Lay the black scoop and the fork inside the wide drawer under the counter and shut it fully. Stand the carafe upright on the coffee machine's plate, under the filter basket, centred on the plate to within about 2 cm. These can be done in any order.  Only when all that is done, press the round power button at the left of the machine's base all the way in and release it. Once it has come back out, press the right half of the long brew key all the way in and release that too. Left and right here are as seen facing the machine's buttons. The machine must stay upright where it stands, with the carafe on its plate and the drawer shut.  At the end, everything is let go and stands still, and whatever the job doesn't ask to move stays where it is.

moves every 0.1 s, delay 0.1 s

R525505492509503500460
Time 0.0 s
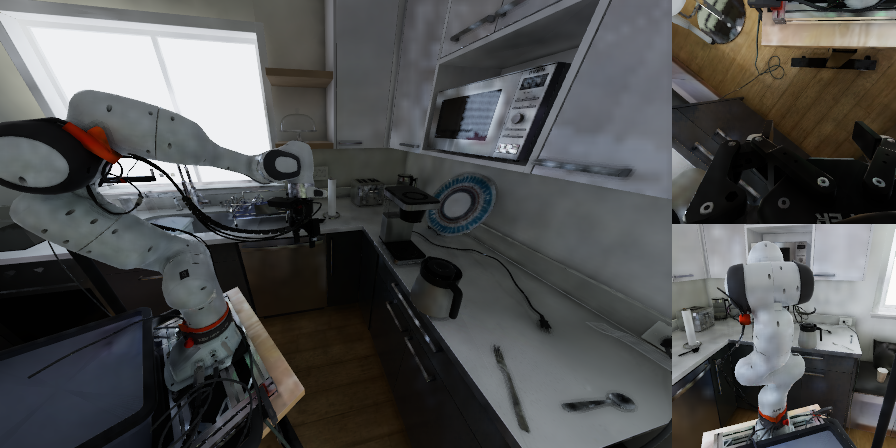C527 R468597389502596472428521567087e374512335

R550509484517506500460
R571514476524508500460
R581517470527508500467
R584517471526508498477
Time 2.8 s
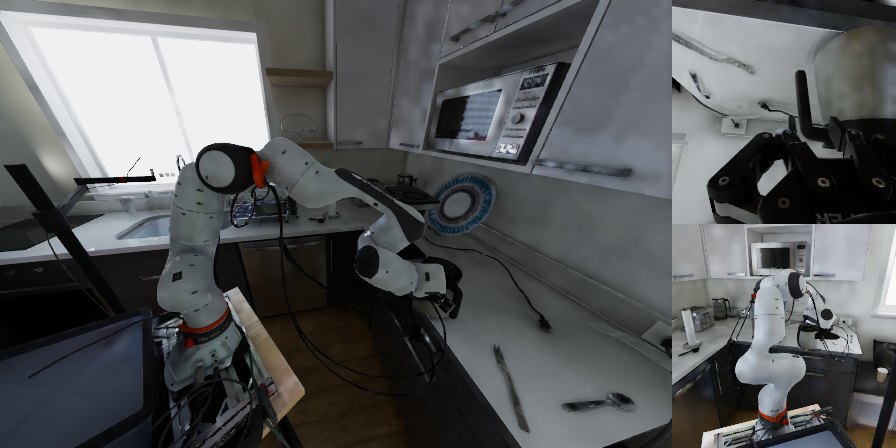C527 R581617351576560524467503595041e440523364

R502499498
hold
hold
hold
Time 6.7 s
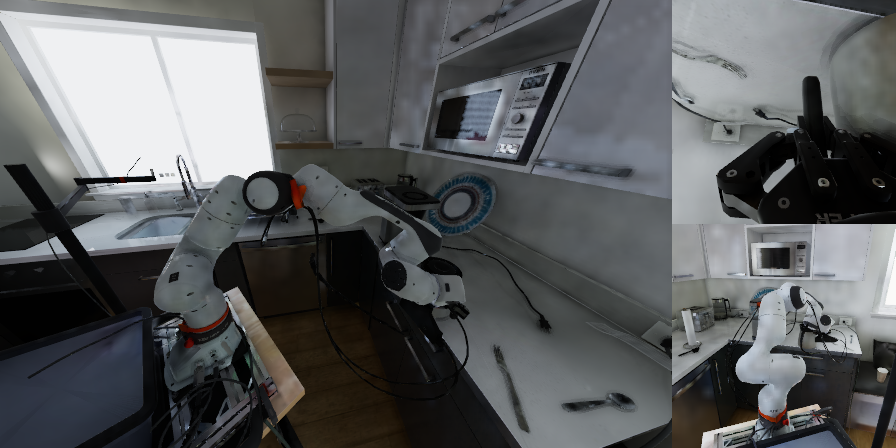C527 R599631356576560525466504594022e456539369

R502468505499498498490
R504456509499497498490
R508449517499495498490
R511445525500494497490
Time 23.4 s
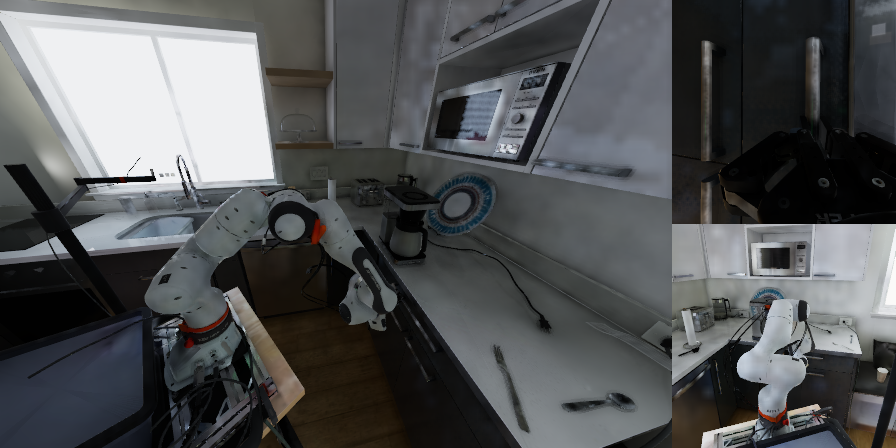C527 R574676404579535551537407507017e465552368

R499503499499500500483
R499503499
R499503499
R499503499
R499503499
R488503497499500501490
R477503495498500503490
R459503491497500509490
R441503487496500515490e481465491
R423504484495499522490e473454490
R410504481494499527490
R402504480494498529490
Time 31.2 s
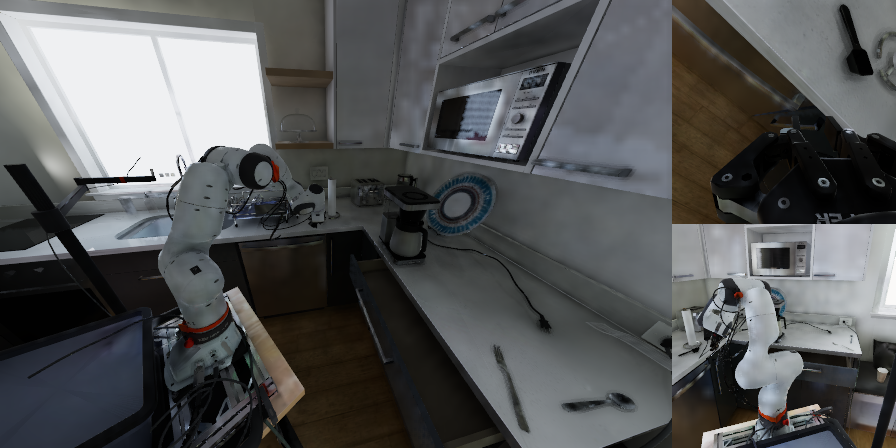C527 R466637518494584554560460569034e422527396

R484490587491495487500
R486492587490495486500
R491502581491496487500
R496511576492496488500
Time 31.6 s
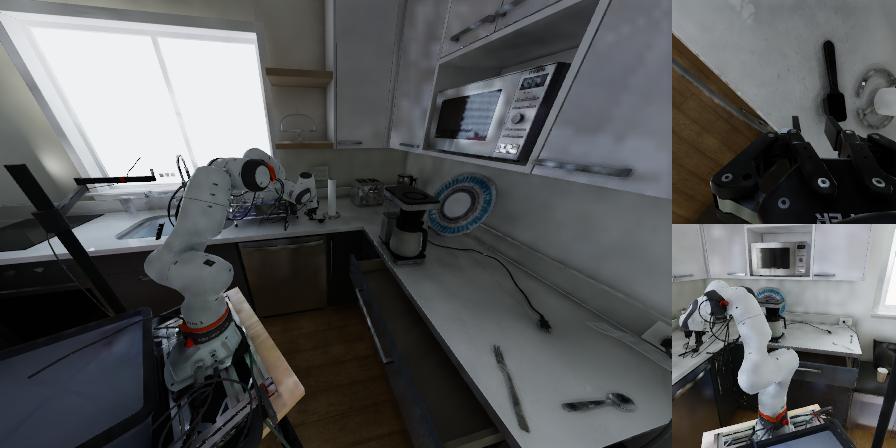C527 R457632541502589546550459576034e414537409

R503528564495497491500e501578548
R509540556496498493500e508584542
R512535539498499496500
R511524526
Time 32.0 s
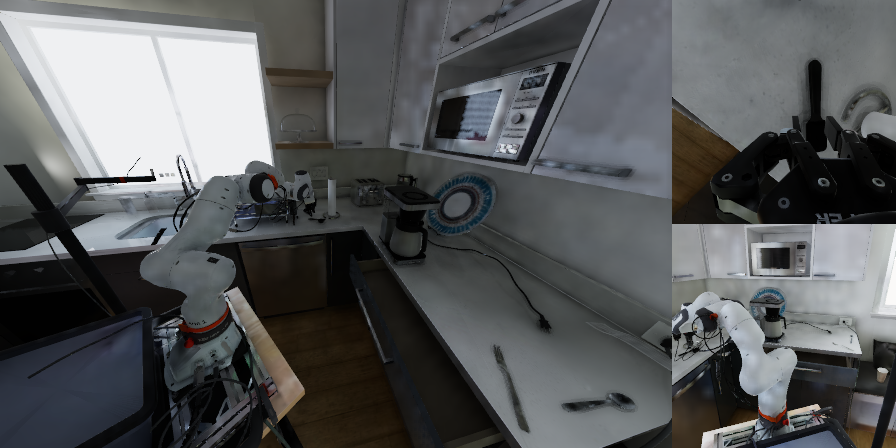C527 R455640559509591540544460581034e412553422

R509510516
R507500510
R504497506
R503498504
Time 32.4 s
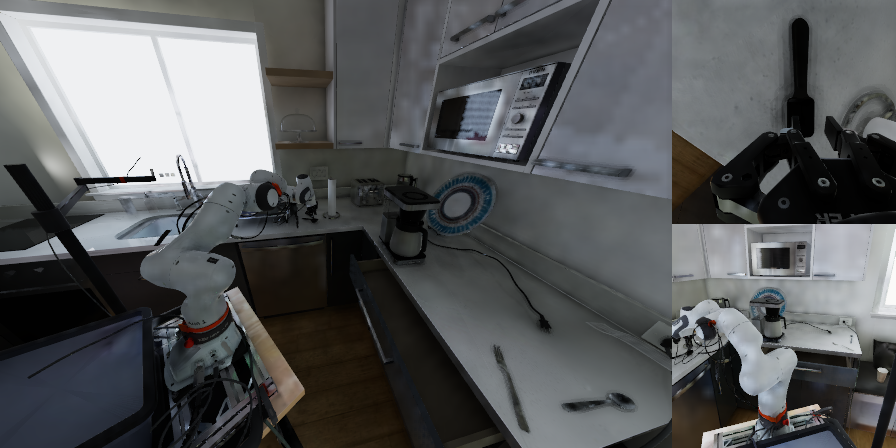C527 R456643562510591540544459580034e413561425

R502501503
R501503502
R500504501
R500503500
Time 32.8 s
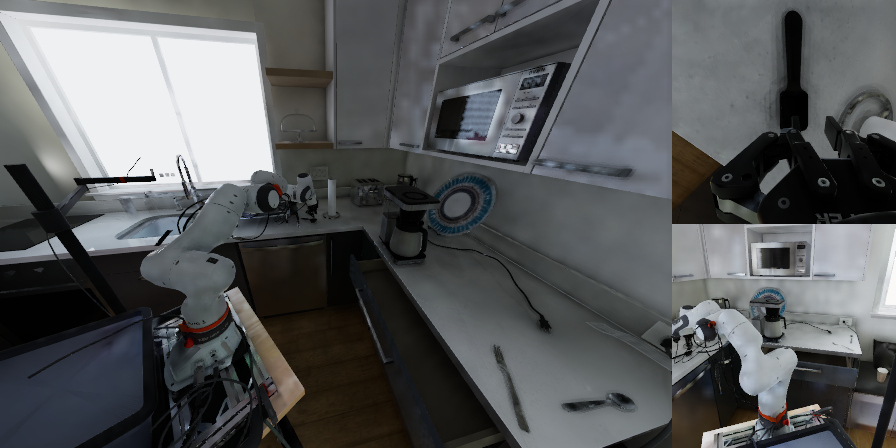C527 R457642563510591540544460580034e413563425

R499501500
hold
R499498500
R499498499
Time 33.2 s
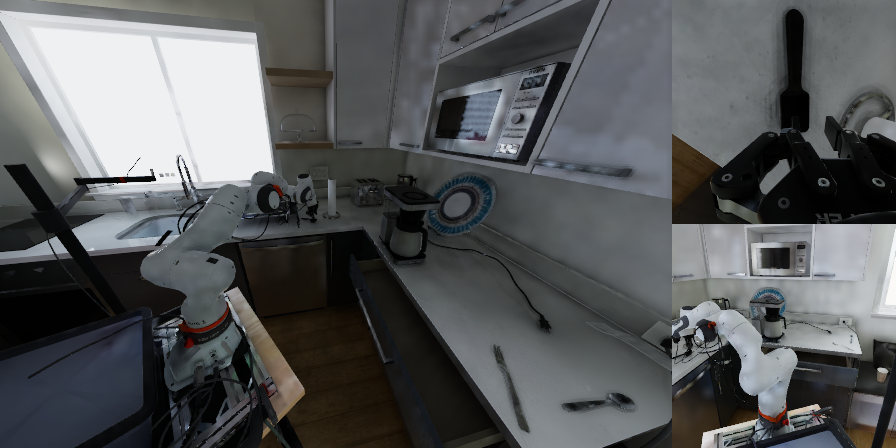C527 R457643563510591540544460581034e413564426

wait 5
R486499501501499505500
R472499503503498510500
R461498505504497515500
R457497504504496517500
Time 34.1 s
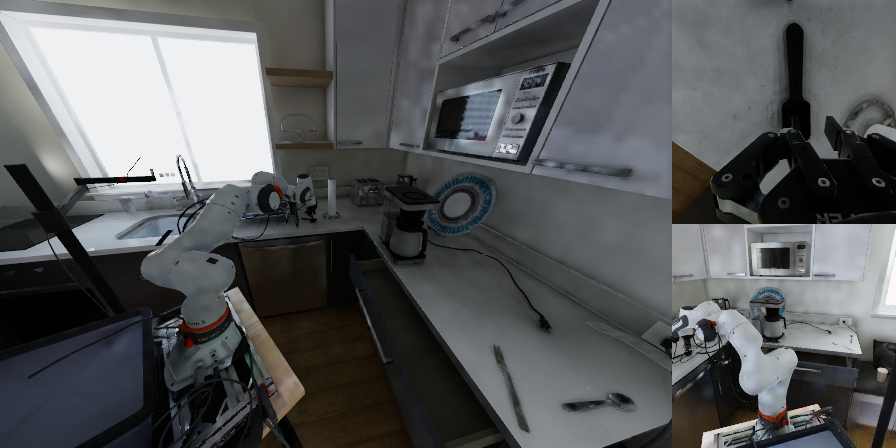C527 R453643564505591541546461580034e414564425

R470497500503497512500
R483498497501498507500
R493498494500499503500
R497499494
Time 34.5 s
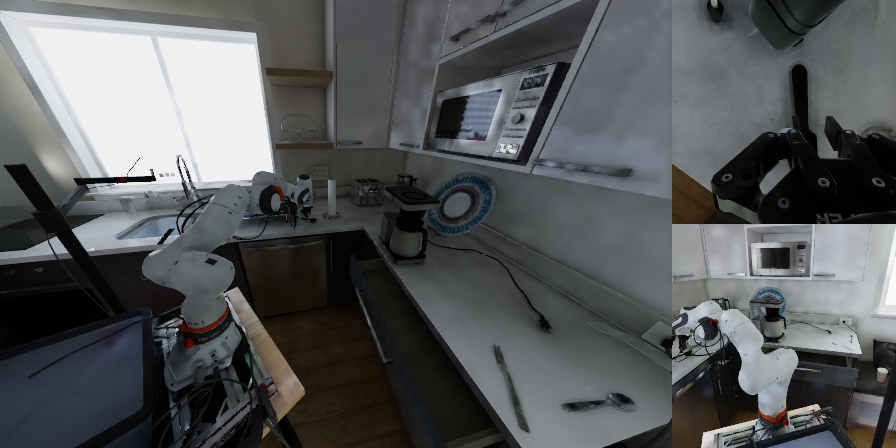C527 R444642566494589544548464580034e414563425

R498499494
R499499494
R499499495
R500499496
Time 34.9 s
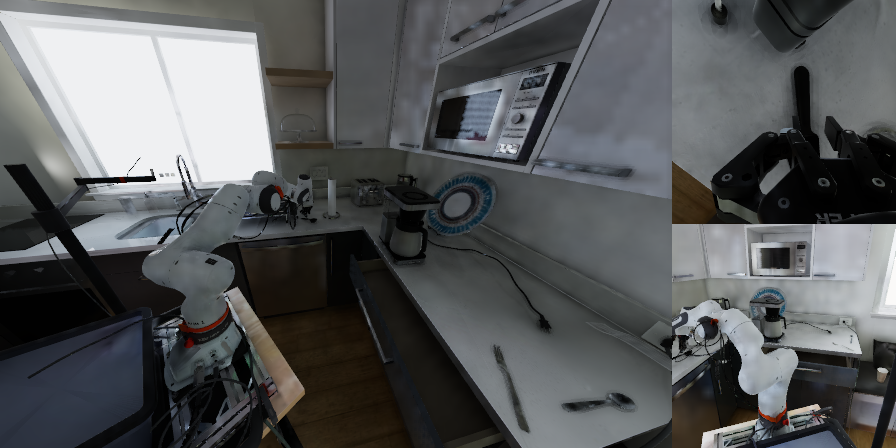C527 R444642566493589544548464580034e414562425

R500499498
hold
hold
hold
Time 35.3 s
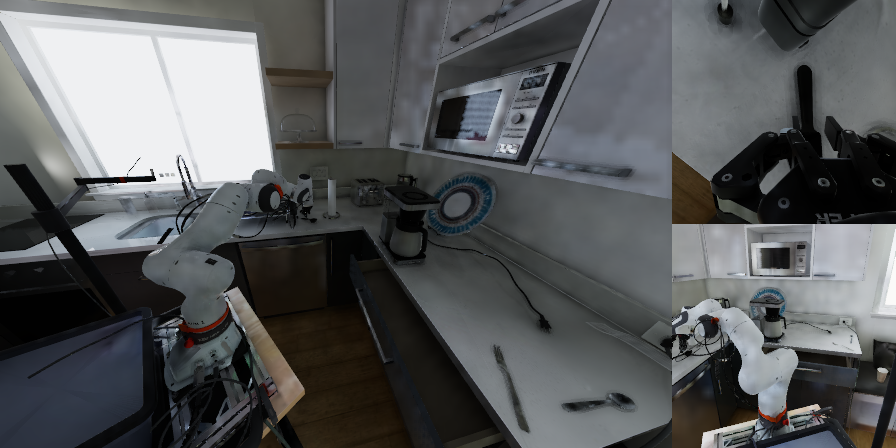C527 R443642564492590544548465580034e414561424

R501501502
R501501502
R501500502
R501500502
R501500502
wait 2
R486501493
R472501484
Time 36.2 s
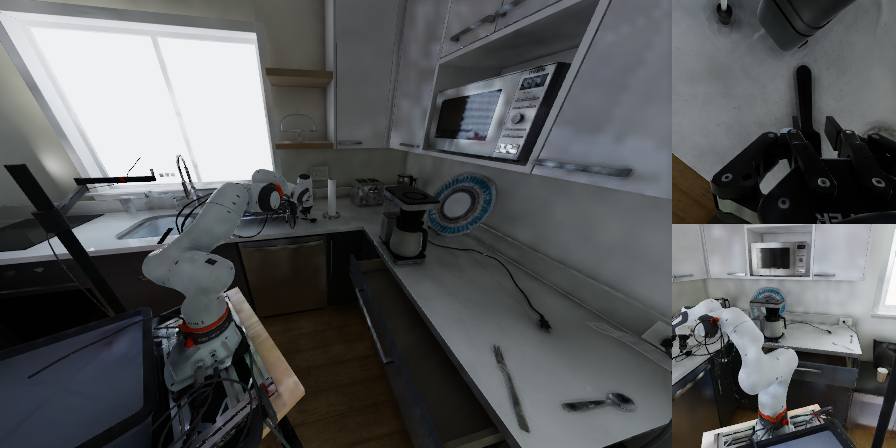C527 R443642565492589544548464580034e414559424

R459501475
R451498468499499500500
R452498467
R458500467
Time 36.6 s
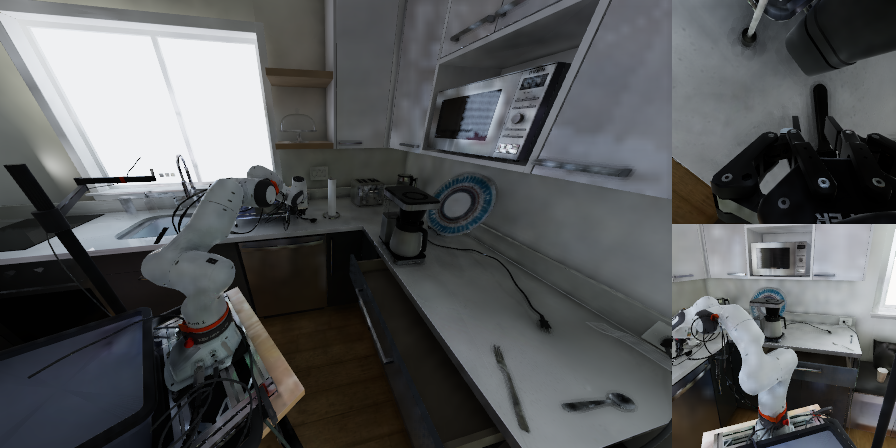C527 R433644561492589546547463580034e411554422

R472509478
R485517489
R494521498
R499522505
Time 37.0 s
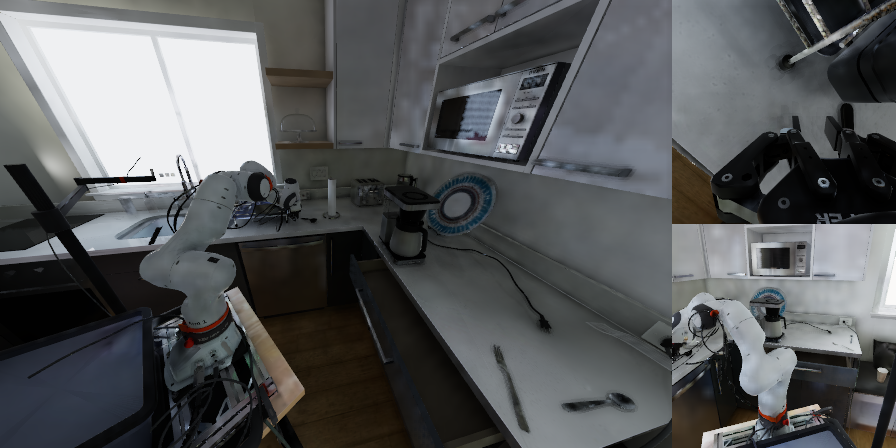C527 R424646556491589544546464581034e407548420

R500518509
R499515511
R499512512
R499510514
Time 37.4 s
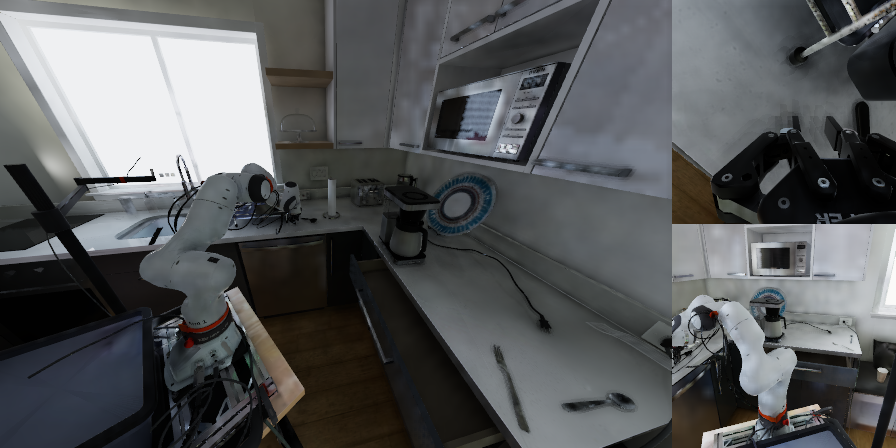C527 R423652555491590543546465582034e407550421

R499509514
R499509515
R499507514
R499507512
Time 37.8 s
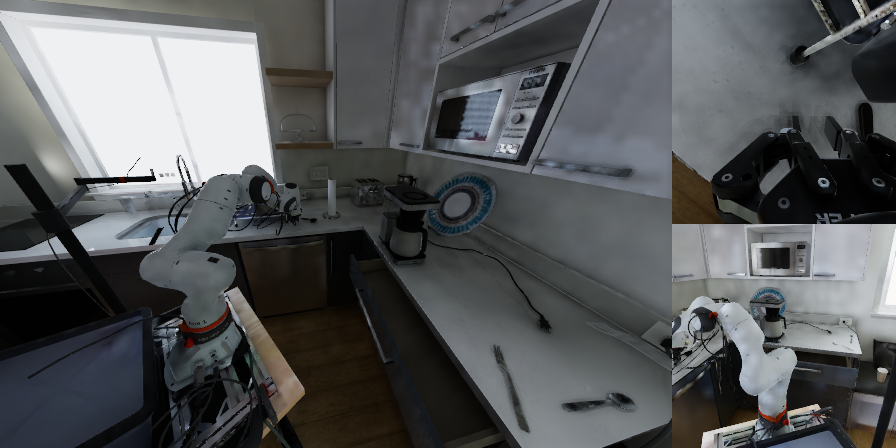C527 R423653556491589544546465582034e407551422

R499507511
R499507510
R499507510
R499507510
R499507509500501500466
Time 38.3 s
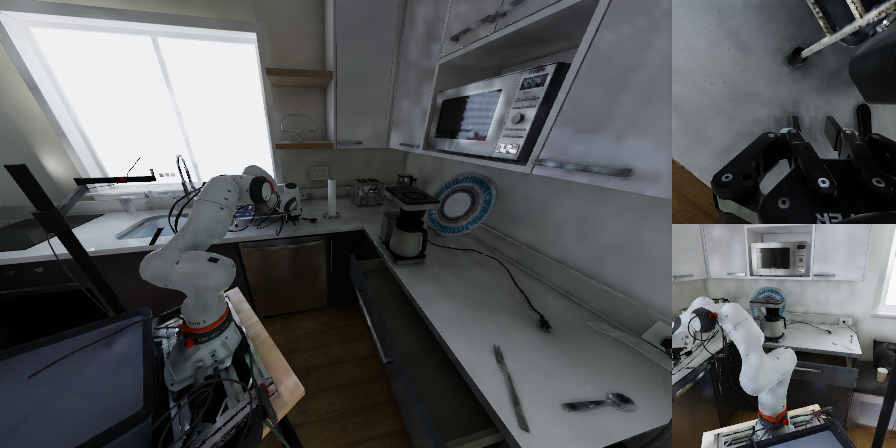C527 R423653557491589544546464581034e407552422

R500507508500501500466
R500507507500501500469
R500506506499501500479
R501504503499501499489
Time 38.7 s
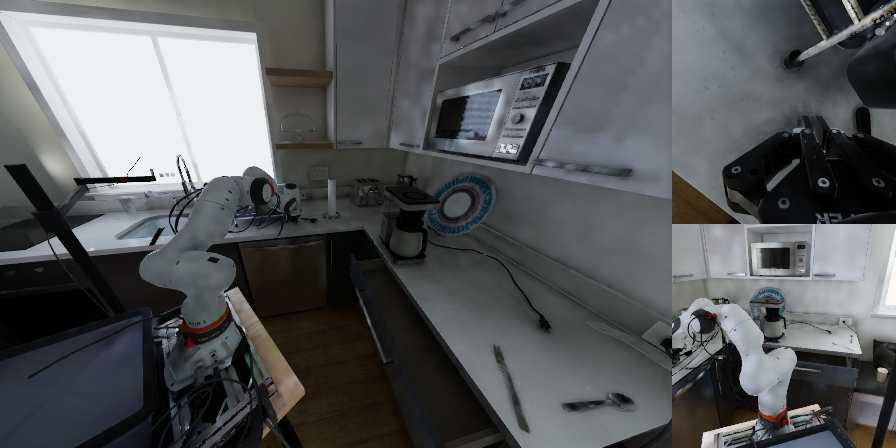C527 R423654558491589545547464581006e407553423

R501502501
R501499498
R501499498
R502499497
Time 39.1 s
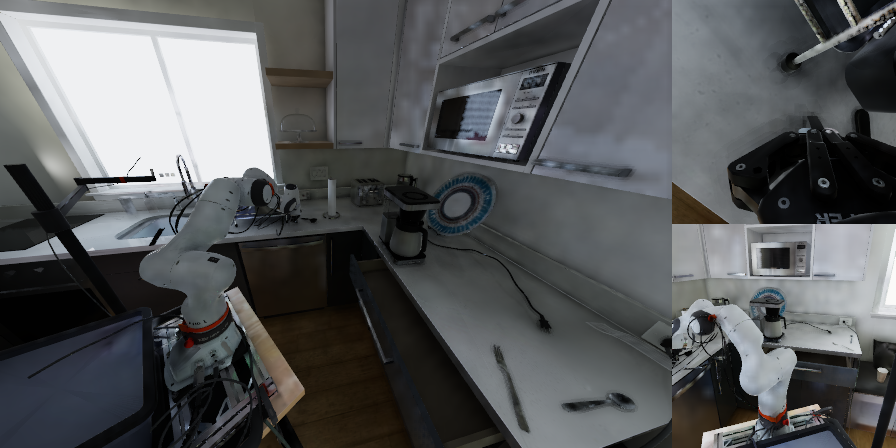C527 R423654559491589545548464580000e407555423

R502499497
R502499497
R502499497
R502492497
R502485497
R502475497
R501466496
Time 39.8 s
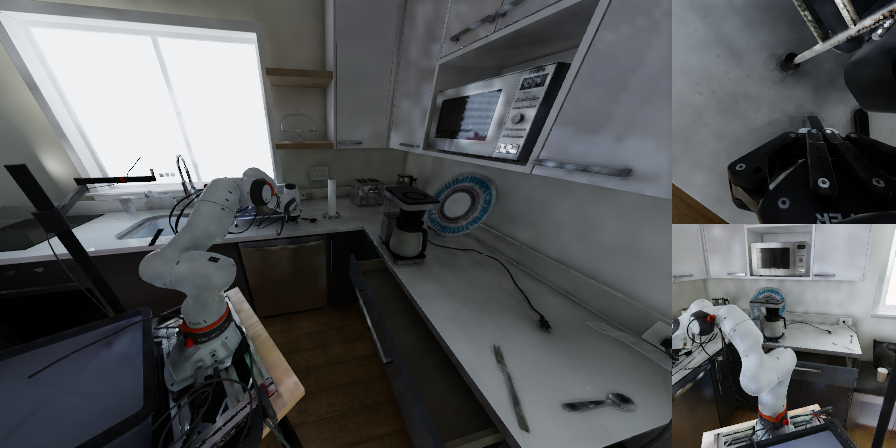C527 R423654560492589545548463580000e406554423

R501458495
R500453493
R500461491
R500473490
